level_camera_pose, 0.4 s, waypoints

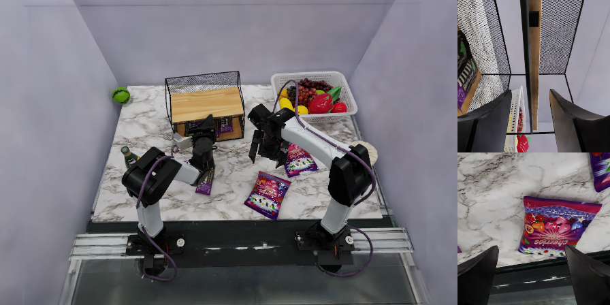R 140 832 449, 3 99 16, 97 1 -23, 80. L -76 793 606, -18 3 98, -1 -100 2, 46. Camera 954, 0 86 51, 100 0 0
R535708362503599516597501477080 L481698402482503598499400502046

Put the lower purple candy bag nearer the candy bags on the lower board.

R535708362504599516597500476080 L482698404485501599500400501030
